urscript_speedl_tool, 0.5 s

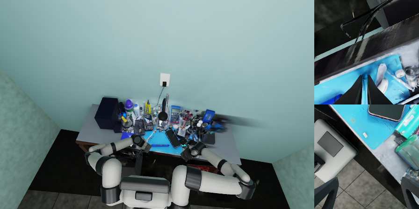R 250 1084 401, -17 97 20, 77 0 64, 84. L -70 1190 490, 2 96 30, -84 -15 52, 7. Camera 1203, 2 78 63, 100 -3 0

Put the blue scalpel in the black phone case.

speedl(in_tool([0.000, 0.000, 0.000, 0.00, 0.00, 0.00]), a=5) # right
rq_move(17) # right
speedl(in_tool([-0.012, 0.001, -0.043, 0.00, 0.00, 0.00]), a=5) # left
rq_move(255) # left
